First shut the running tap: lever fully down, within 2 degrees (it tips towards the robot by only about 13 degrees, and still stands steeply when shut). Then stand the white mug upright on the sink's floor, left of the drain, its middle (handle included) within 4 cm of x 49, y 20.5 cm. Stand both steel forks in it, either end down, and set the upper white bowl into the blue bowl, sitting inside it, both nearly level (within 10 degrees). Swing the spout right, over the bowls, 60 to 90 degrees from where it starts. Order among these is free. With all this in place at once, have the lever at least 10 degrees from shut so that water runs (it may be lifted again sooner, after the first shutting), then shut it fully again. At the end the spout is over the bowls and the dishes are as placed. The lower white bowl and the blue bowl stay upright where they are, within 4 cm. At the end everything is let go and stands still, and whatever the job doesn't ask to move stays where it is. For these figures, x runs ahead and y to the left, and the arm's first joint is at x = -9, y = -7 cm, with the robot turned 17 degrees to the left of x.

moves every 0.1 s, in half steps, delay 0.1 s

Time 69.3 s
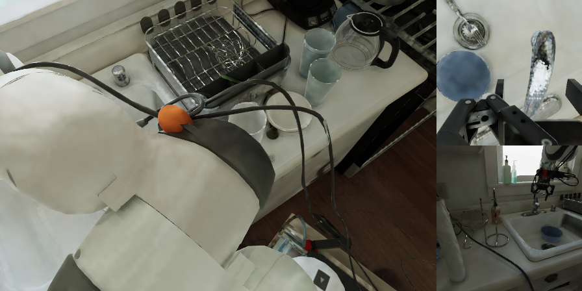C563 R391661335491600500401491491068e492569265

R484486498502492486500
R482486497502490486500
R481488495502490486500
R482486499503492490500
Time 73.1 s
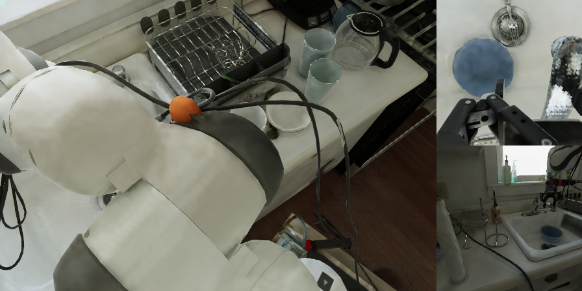C563 R410674341502600499412501453068e494569268

R568500556503462505500
R556500553503466505500
R555500563503466505500
R551498570503462505500
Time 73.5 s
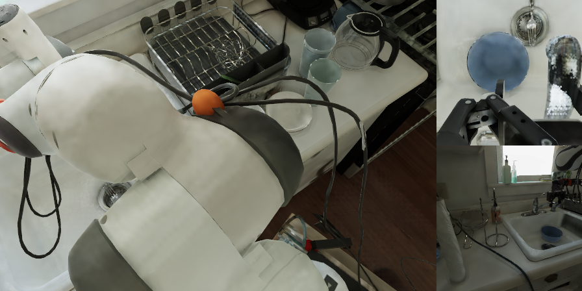C563 R420674350503600498422501437068e497568269

R541498563503466505500
R533498567503468505500
R523498568503470505500
R514500568503472505500
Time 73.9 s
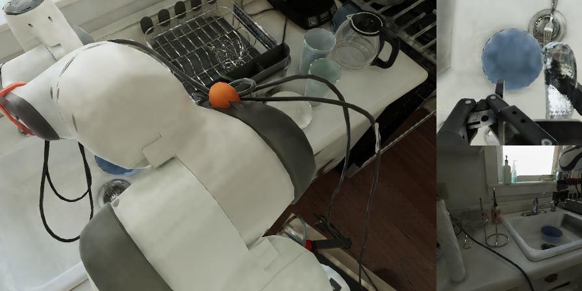C563 R427674357502600499432501427068e499568271

R509502567503474505500
R500504552501482504500
R498504545501484504500
R495504540501486504500
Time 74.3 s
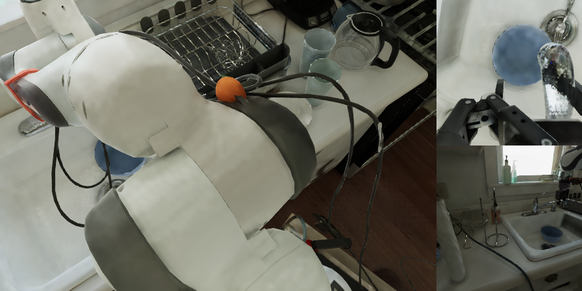C563 R431673364502600500440501420068e499569274

R494502538499488504500
R496502538499488502500
R496502536499490502500
R497502534499490502500
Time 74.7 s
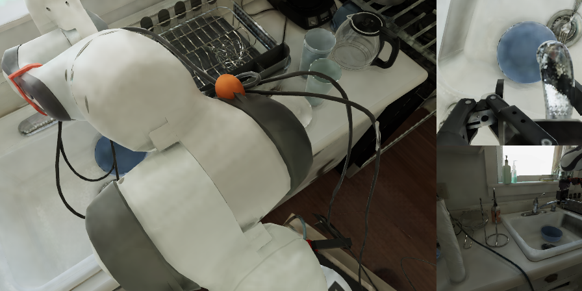C563 R431673368501600501445501417068e499570275

R497502534499490502500
R496502530499492502500
R496502524498494501500
R495502519
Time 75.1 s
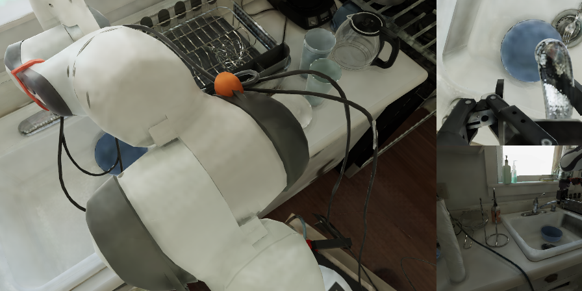C563 R432674370501600501447501415068e498571277

R496502515
R494502515
R494500513
R495500511
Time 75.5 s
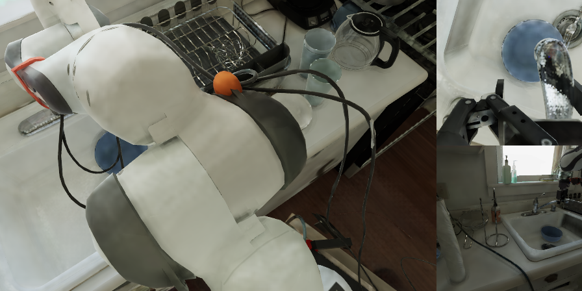C563 R432674371501600500448501415068e498572278

R494500507
R493500502
R492500498
R495500496
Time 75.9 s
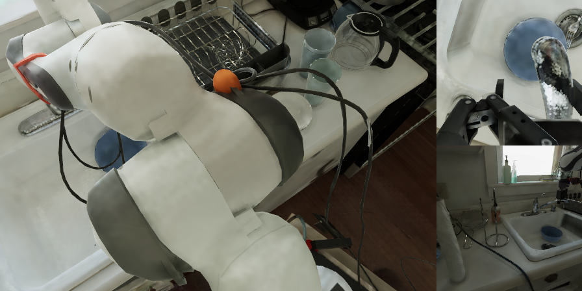C563 R431674373501600500449501414068e497573279

R497500495
R500500494
R501500496
R501500496
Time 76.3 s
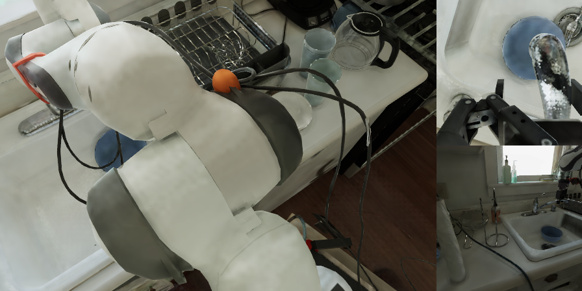C563 R431674372501600500449500414068e497573279

hold
hold
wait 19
R505472497
R510444492
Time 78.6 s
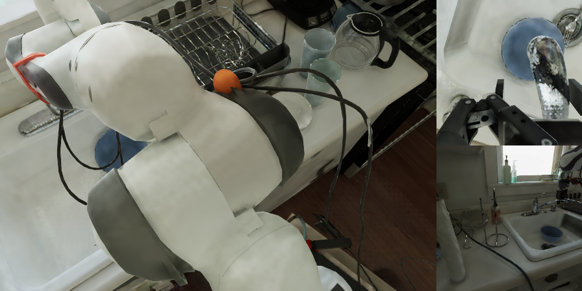C563 R431674372500600500448500414068e498572278

R520402481
R526372472
R525396447499506498472
R522432427495512495472
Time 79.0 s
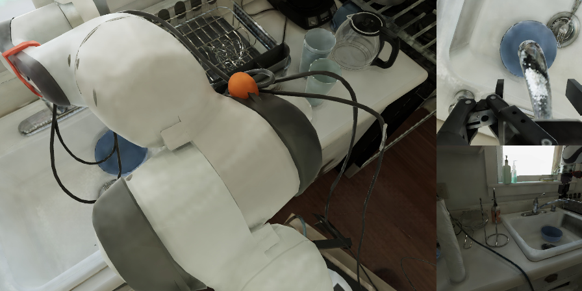C563 R433661369500600499449499414066e501569274

R515472415494516492475
R507508407492520490484
R504524404493522488493
R504532404495522488500
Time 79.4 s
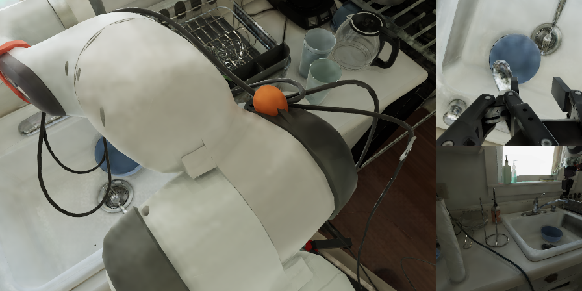C563 R434655355502600495443497418039e506564267

R506524431498518491500
R507524436498518491500
R507528436498520491500
R505536429499522489500
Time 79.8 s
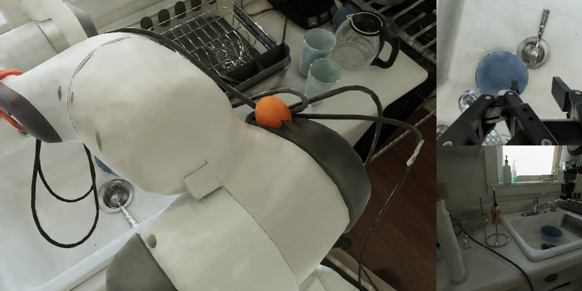C563 R435659344506599491437496422039e507562263

R500528446500516492500
R498538448500516494500
R497546451502518494500
R494560446502520494500
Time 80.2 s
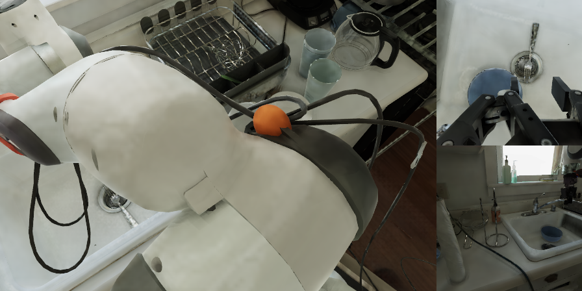C563 R435665334510599487432497427039e508561260

R492548462503516497500
R488556468503514497500
R487564472502514499500
R487578472501516498500
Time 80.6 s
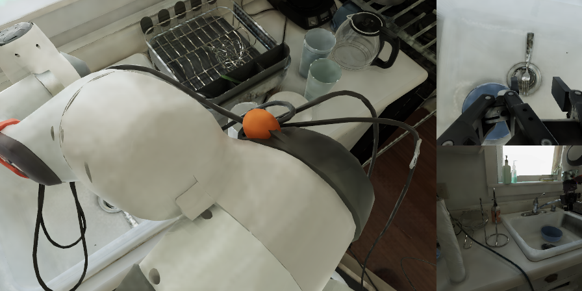C563 R436673326512598485428498431039e507561259

R486564482501514498500
R482572489501514498500
R479580494502512499500
R477592494502512499500
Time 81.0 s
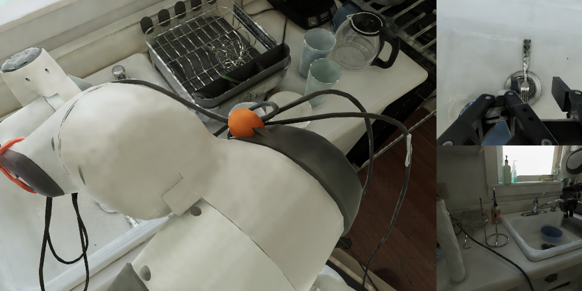C563 R436683321513598483425499434039e505562261

R478574498502510499500
R478578496502510499500
R478582498502510501500
R478594496502512501500
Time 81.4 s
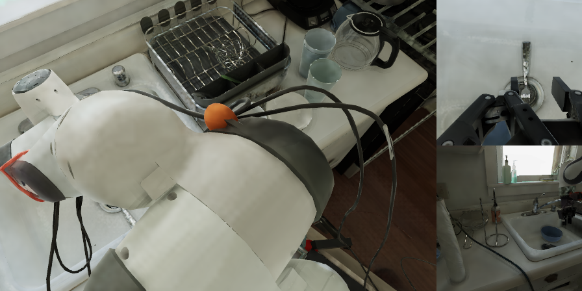C563 R436693319514597482423499436039e501564264

R480576499502510501500
R482580499502510499500
R482584499502508499500
R480596497502508499500
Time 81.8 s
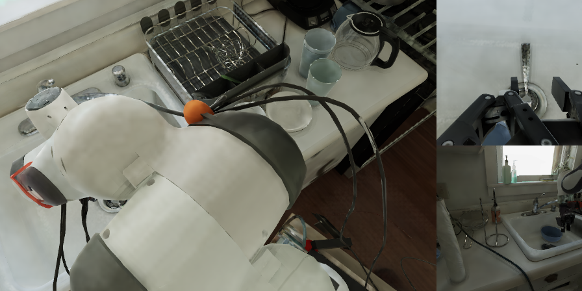C563 R435705316515597480421499438039e496568268

R482578499502508501500
R484582500502508501500
R484582500502508501500
R485580500504506501500
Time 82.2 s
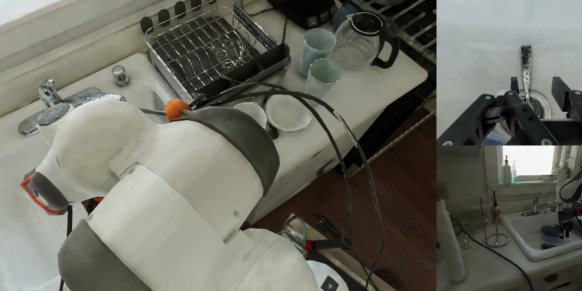C563 R436715315515597479420499439039e492571271

R485576500504506501500
R485558502504506501500
R484548504504506501500
R484542506504506501500
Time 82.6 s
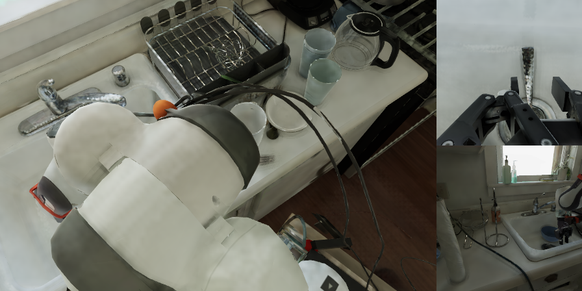C563 R436725313515597479420499440039e489575274

R484538506504504501500
R484538506
R484536506
R483534508
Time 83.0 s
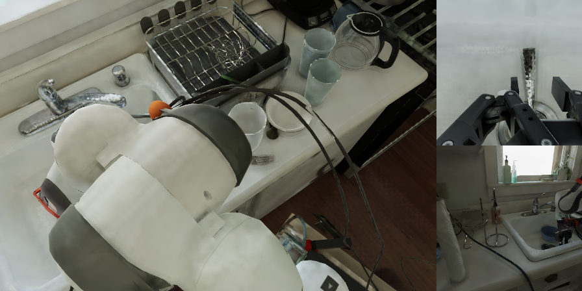C563 R436728313515597479420499440039e487577276

R483534508504504501500
R483532508504504501500
R483528508504504501500
R483522510504504501500
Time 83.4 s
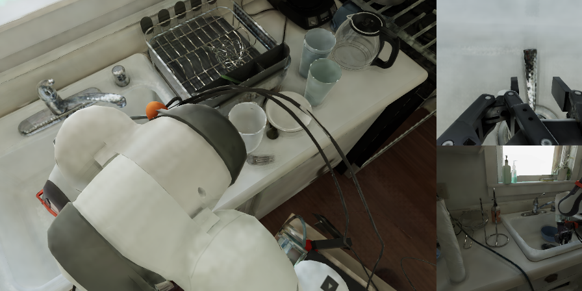C563 R437731312515597479420500440039e486578277

R481516509504504501500
R480514511504504501500
R480512511504504501500
R483512510
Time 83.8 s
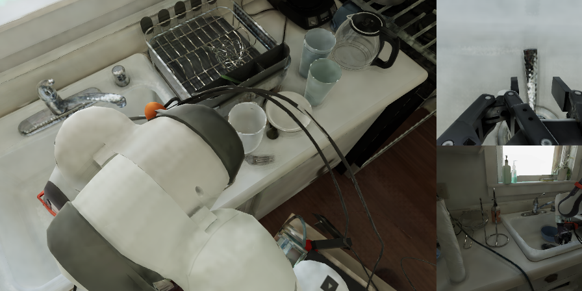C563 R436732312515597479420500440039e485579277

R487510509
R492508508
R496504507
R501500504
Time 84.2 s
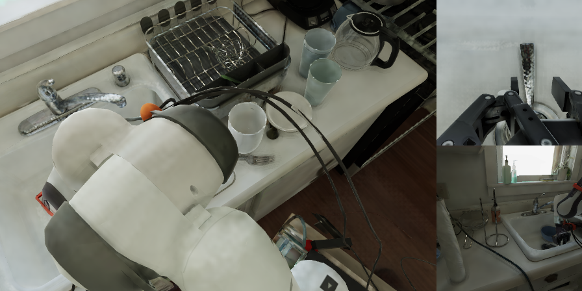C563 R434734313514597480419500442039e484580278

R503498503
R506496502
R504496501
R504496499
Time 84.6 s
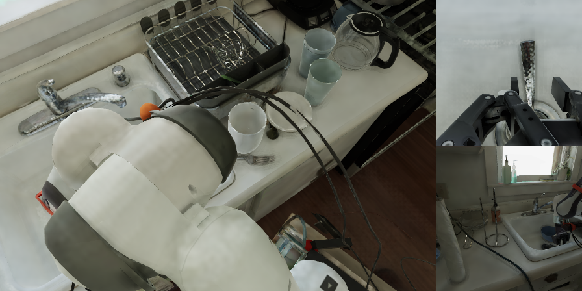C563 R434734314514597480419500442039e483580278

R502496499
R502496499
R502496499
R502496499
R502496499
R502496499
R502496499
R502496499
R502496499
R503498497
R505498497
R505500497
R505500497
R505500497
R505500497
R503500497
hold
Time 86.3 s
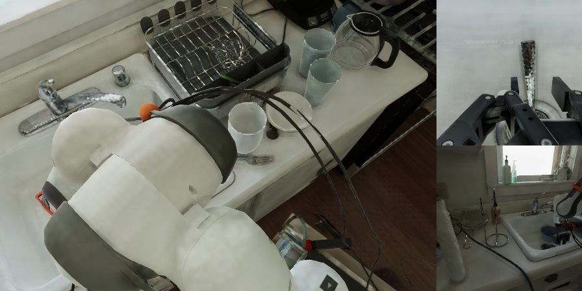C563 R434734314514597480419500442039e483580278

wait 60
R498524499500496500500
R496544499500490500500
R494548498500490500500
R489554503501490502500
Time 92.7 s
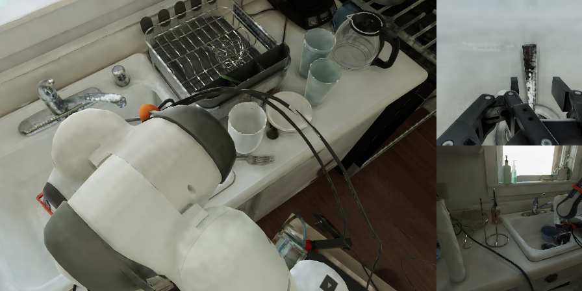C563 R435736312516597480420500440039e483581278

R483554508501492502500
R480546511503494503500
R480542511503496503500
R480538511503496503500
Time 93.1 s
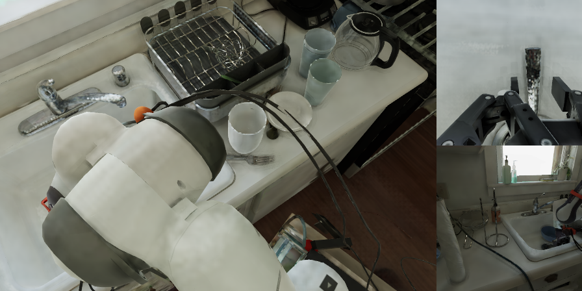C563 R436742312517596480422500437039e480585280

R482536512
R484534512
R484534512
R484532512
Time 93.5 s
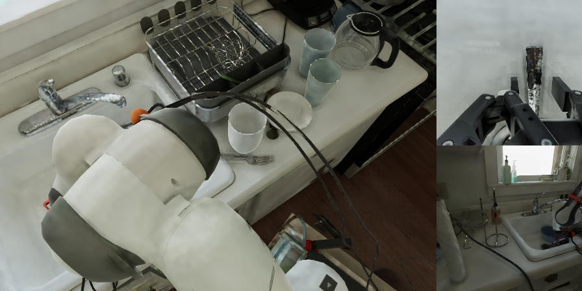C563 R435745311517596480423500437039e479587281

R484530512
R484524512
R484518512
R484514512
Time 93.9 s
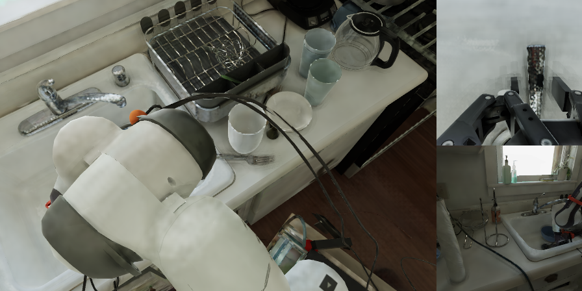C563 R435748312517596480423500437039e478589282

R486512513
R489510509503498503460
R493508504501500502460
R496506501500500500463
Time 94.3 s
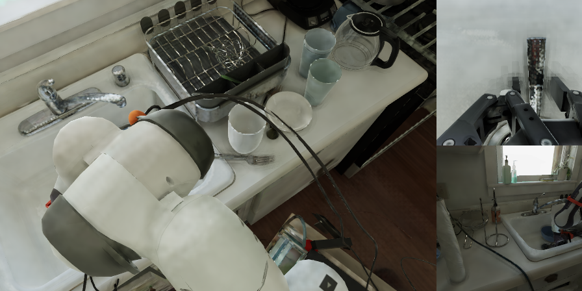C563 R434749313516597481423500436032e477590283

R498502499500500500472
R500500500500500500482
R502498499500500500483
R502498499500500500483
